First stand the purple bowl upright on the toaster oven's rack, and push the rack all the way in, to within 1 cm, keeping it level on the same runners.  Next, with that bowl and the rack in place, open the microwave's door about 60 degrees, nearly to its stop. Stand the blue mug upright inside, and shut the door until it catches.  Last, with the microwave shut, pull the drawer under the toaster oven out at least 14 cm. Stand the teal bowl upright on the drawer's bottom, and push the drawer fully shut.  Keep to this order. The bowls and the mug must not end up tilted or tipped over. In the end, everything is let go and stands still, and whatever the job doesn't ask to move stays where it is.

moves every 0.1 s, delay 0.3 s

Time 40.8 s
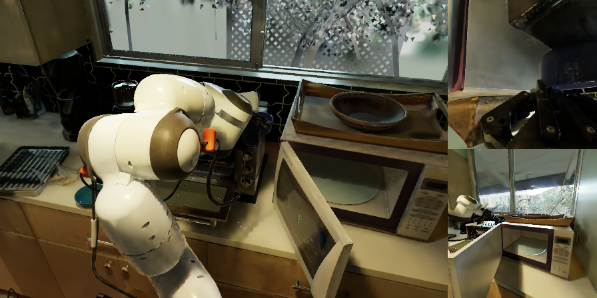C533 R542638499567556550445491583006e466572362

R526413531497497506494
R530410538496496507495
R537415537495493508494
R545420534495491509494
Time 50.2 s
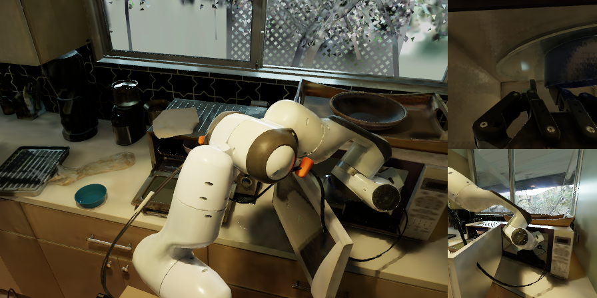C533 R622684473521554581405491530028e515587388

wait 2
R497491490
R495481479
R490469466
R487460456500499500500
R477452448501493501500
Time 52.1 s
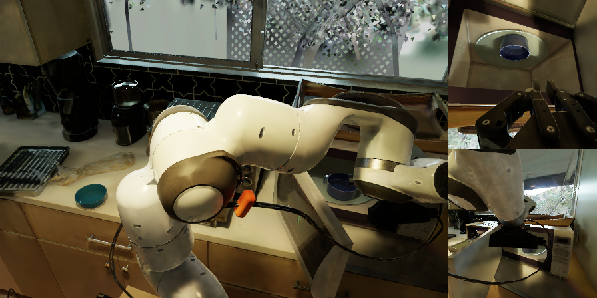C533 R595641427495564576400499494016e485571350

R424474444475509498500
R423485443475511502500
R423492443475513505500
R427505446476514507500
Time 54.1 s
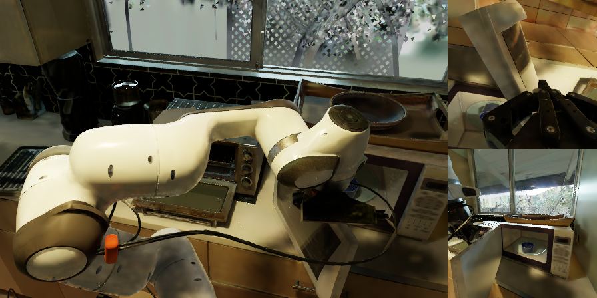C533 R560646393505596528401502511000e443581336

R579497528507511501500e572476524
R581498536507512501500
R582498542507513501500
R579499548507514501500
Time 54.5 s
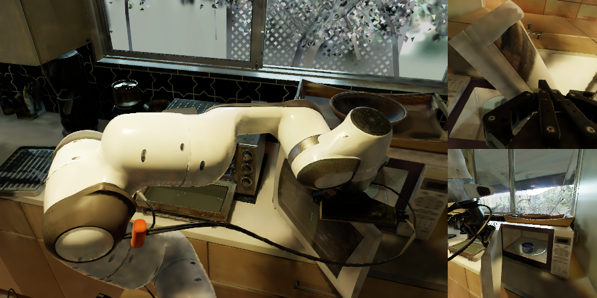C533 R573646397509594533402503518000e453576340

R576499552507514501500
R572499557507514501500
R568499561507513501500
R561500562507513501500
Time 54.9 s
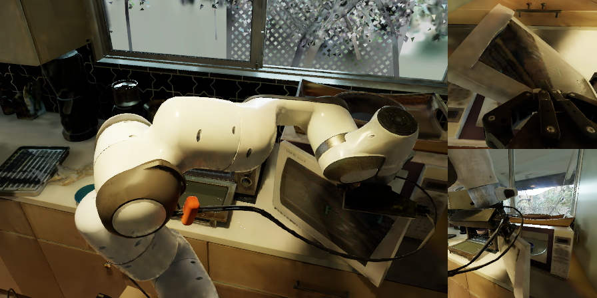C533 R592645409515591539404503528000e469571346

R555501561507512500500
R545501552506511501500
R537501543504509501500
R530501533504508501500
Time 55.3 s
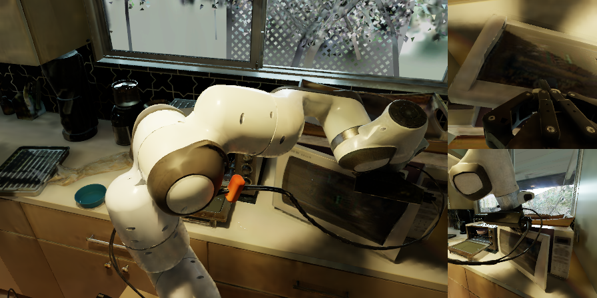C533 R607645425520587544408502538000e482571355

R525500526503507501500
R522499521503506501500
R520499519503505501500
R519499517503504500500
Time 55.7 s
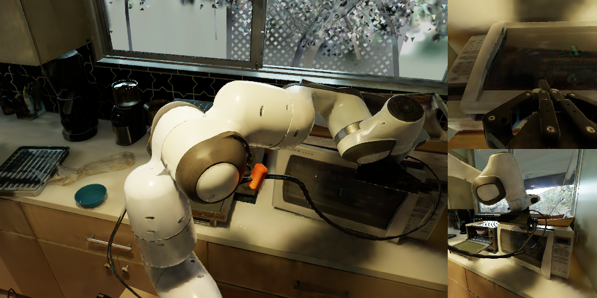C533 R613646435523586546410501544000e489571360

R518499515502503500500
R516500512502503501500
R514500510501503501500
R512502506
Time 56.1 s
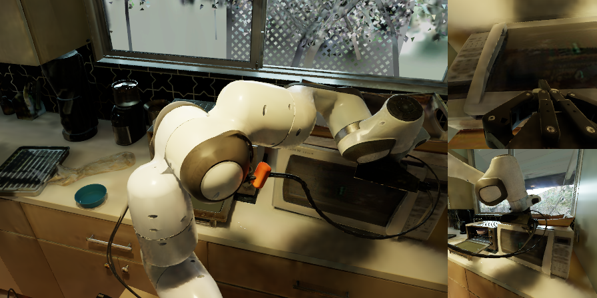C533 R615645438525585547411501546000e491572361

R508502503
R504501501
hold
R499498500
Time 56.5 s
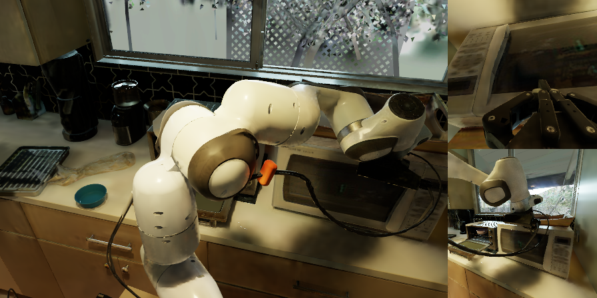C533 R618645440525585547412500548000e493572363

R499498500
R499498500
R499498500
R499498500
R499498500
R499498500
R499498500
R499498500
R489493488
R479489476
R454487468499496500500
R429490461497493501500
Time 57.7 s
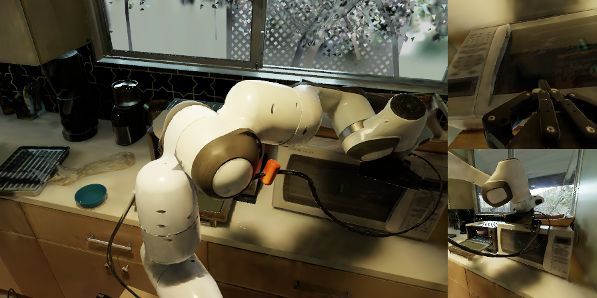C533 R619646441525585547412500548000e494573363

R405500474494487500500
R391509489493483499500
R384518505492480499500
R383523512491478498500
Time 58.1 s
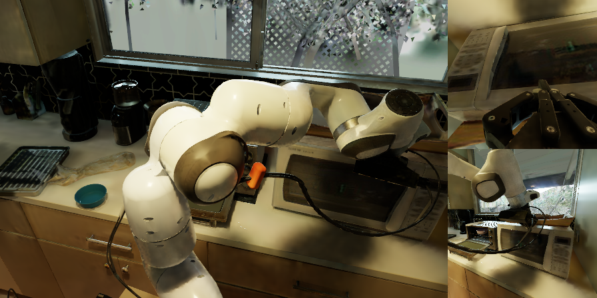C533 R611640437525584548411500546000e486571358

R386526513491478498500
R389525511490478498500
R392525509490479497500
R394524508491479496500
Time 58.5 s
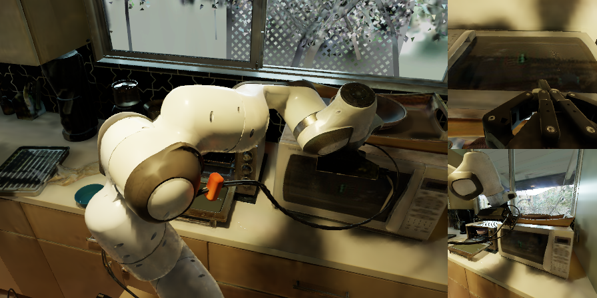C533 R582641442518586547405503530000e470571348

R396524506491481494500e463520456
R397524504491482493500e466522455
R398525501491483491514
R400525499492484489505
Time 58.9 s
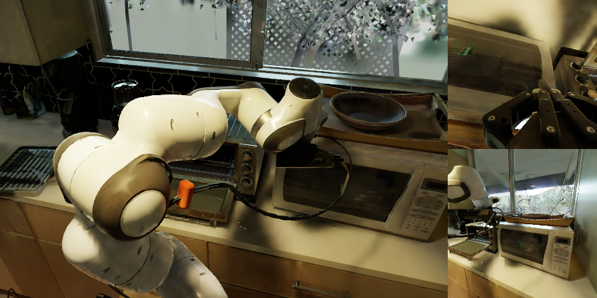C533 R551644451510589544401508508000e458574340

R402527496493485485506
R405527493494486482500
R408528490495488478509
R413527489497489475506
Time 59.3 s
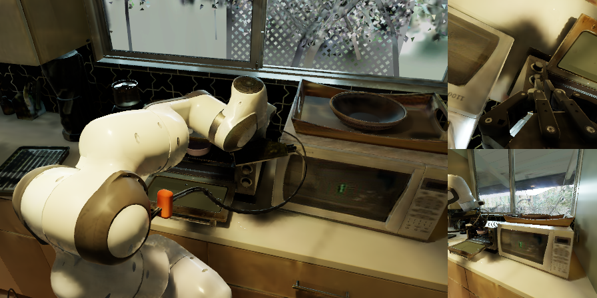C533 R519649457510591540402515488009e450580329

R417528486499490471512
R421527484500490468508
R424529482502491466514e477545460
R427529482503491466508e479543466
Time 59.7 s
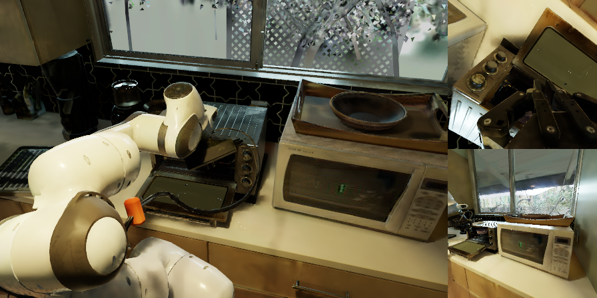C533 R486655459520590538409532472016e442588319

R430533482504489469511
R431535484504488472505
R433539486504486476509
R434543488503484480505
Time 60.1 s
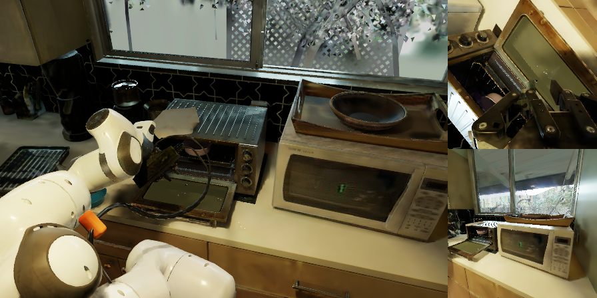C533 R457663455542580543427557463031e436599309

R436548489502483484506
R438551488502482487500
R440556488501480491500
R441561488500479494500
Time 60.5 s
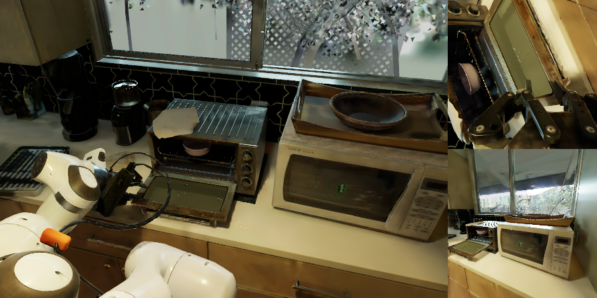C533 R431676449550568553449573454041e433607303

R443566488498479498500
R444571488497479500500
R449569490496480502500
R453566491495481503500e474503524
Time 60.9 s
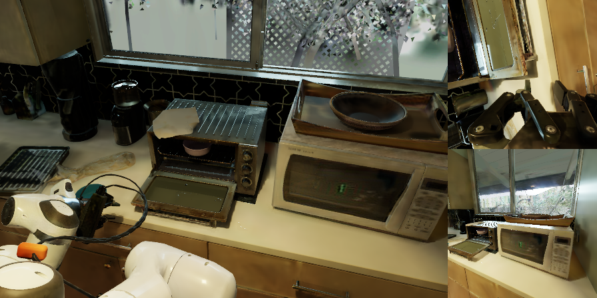C533 R408693443541562566468578447042e431612301

R466553495495486503500e477502523
R476542497496490502500
R490525501497495501500
R500514504497498500500
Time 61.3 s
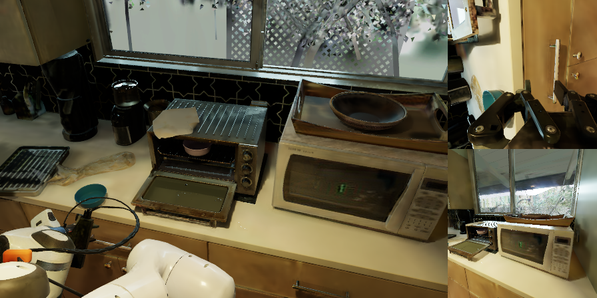C533 R389712438524564573480577439042e426615303

R507506506
R510504506
R512504506
R512504506
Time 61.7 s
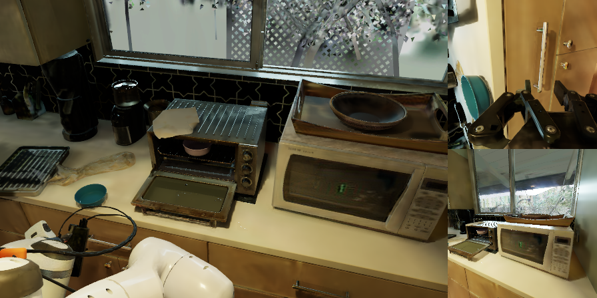C533 R382720436517566573484575436042e423617306

R511503505
R509502504
R507501501
R504501499
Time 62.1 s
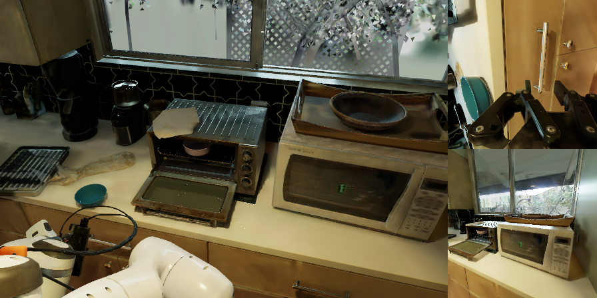C533 R383720437518566573483575436042e422616307

R502500498
hold
hold
hold
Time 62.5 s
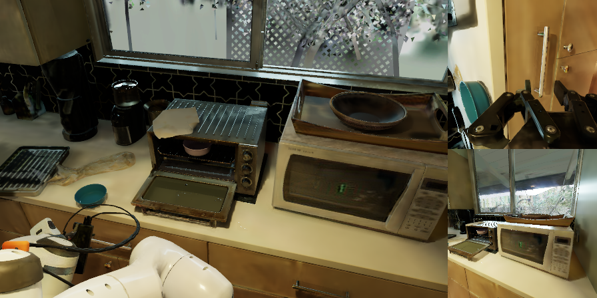C533 R385721438518567572483574435042e421615308

hold
R501509506
R502520514
R505535525501501500495
R507546536502502500495
R506551543502502500493
R504553547503502500500
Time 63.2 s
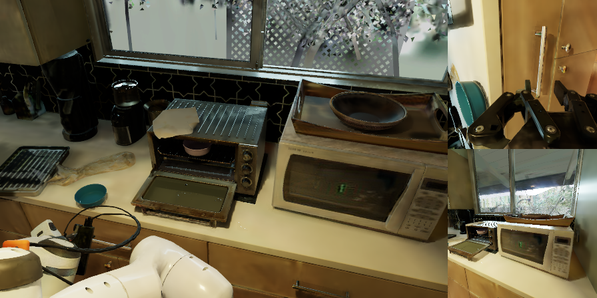C533 R385724438517568571484573434042e420616310

R503548544504502500500
R502542541504502500500
R501534535504502501500
R501528531503502501500
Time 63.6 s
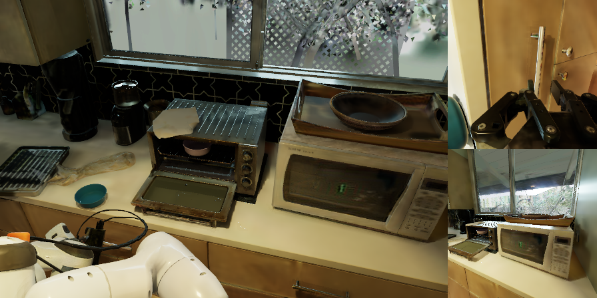C533 R388737447518569570484572433034e410622320

R499520522503501501500
R498513516
R497509510
R497507507
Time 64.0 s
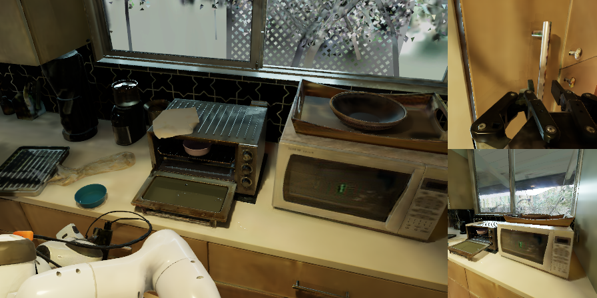C533 R390746455518568571484573434034e404630328

R498506506502502500466
R499506507502502500466
R500505506502502500468
R501505505501502500478
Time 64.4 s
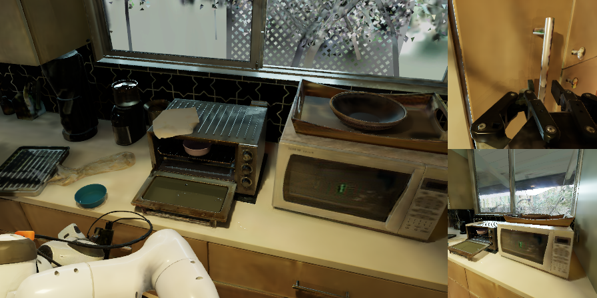C533 R390747457517568571484573434033e402632330

R502502505501501500488
R502502505501501499488
R502502505501501499488
R502502505
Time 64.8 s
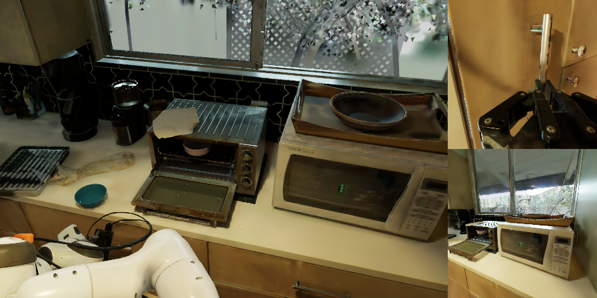C533 R389748457517567572483574435012e402634330

R502502505
R502502505
R502502505
R502502505
R502502505
R502502505
R502502505
R502502505
R502502505
R502502505
R502502505
R502502505
R502502505
R502502505
R502502505
R502502505
R499502495
R497502486
R493502470
R489502455
R484502439
R481502428
R480502422
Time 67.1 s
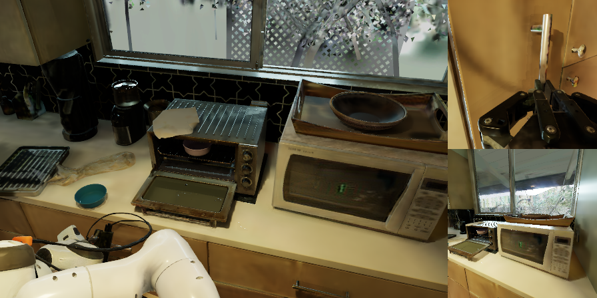C533 R389748456518567573483575436012e403635327

R480502421
R481502427
R483502434
R486502445
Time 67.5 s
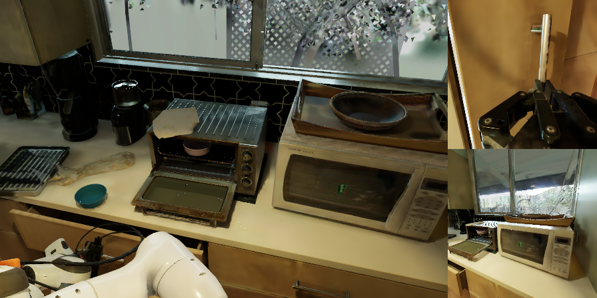C533 R385748441519565573483576437012e409636314

R488502453497500501490
R491502462497500501490
R492502467496500501490
R493502470496500500490
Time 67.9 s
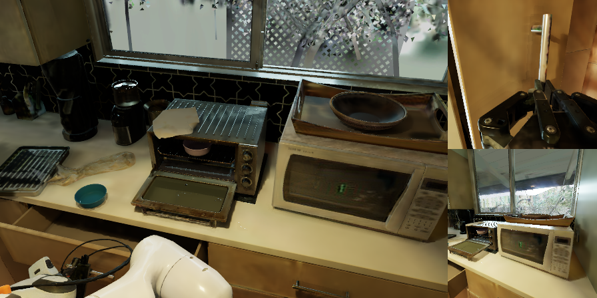C533 R381748425519564574483577438012e417635303

R493502470496501500490
R493502473496501500490
R494502476496501500490
R497502485496501500490
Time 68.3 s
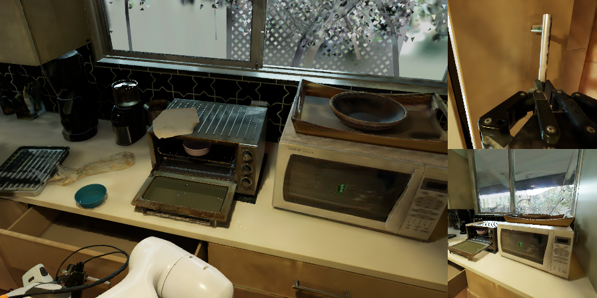C533 R379748420518564575484577438012e420635299

R499502493496501500490
R499502494496501500490
R499502494496501500490
R499502494496501500490
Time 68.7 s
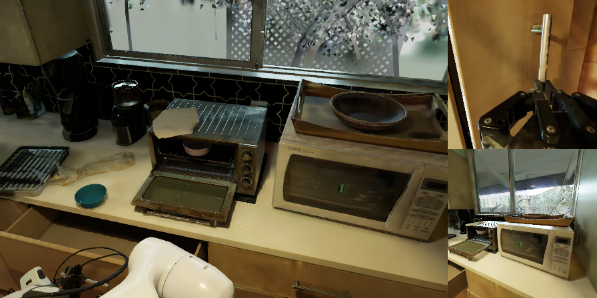C533 R379748418518564575484577438012e421635298

R499502494496501500490
R499502494496501500490
R499502494496501500490
R499502494496500500490
R499502494497500500490
R499502494497500500490
R499502494
R499502494
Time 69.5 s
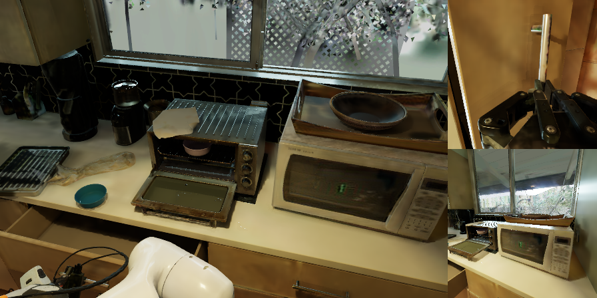C533 R379748418519565574483576437012e421634299

R499502494
R499502494
R499502494
R499502494
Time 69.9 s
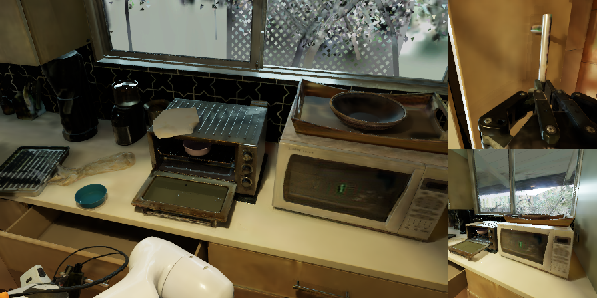C533 R379748418519566573483575437012e421633299

R499502494499500500525
R499502494499500500525
R499501494499500500525
R501499498500500500516
R503497502501500500506
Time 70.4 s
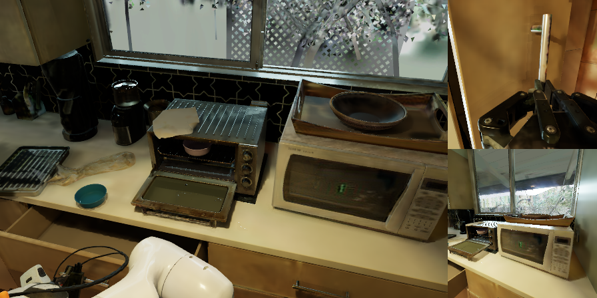C533 R379748418519566573483575436017e420633300

R506496506
R507496508
R506496507
R504496506
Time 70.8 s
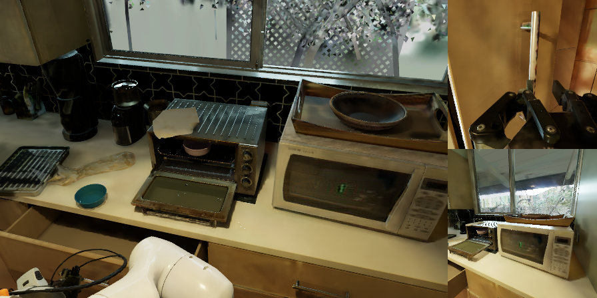C533 R377750415518568571483573434037e421632300

R501496505
R499496504
R499497503
R496487492501500500500
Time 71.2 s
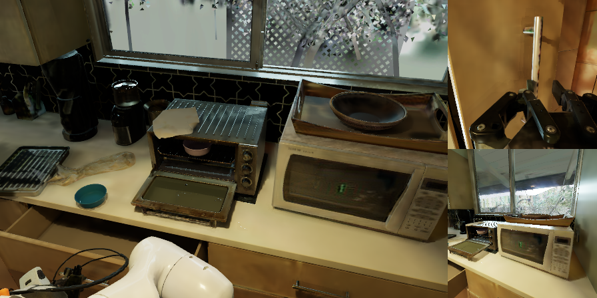C533 R379749416519568571483574435037e421632300

R493477481
R491460474501509506500
R492447470500517511500
R496443476498526518500
